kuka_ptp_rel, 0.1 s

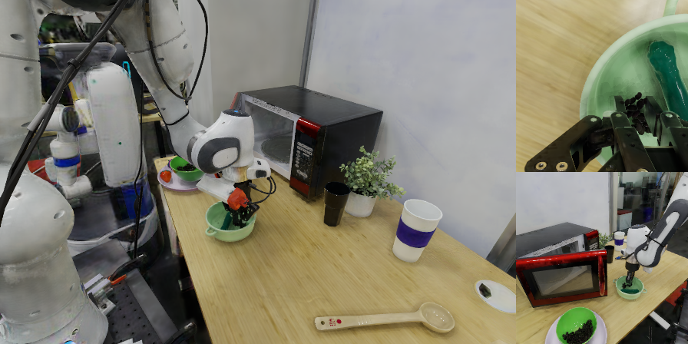R joints 16 16 -10 -144 7 161 -12, 461 42 36, -1 0 -100, -17 99 0, 25. Camera 56 -472 596, 59 63 -50, 74 -68 1

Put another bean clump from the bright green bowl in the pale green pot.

GRIP(0.0)
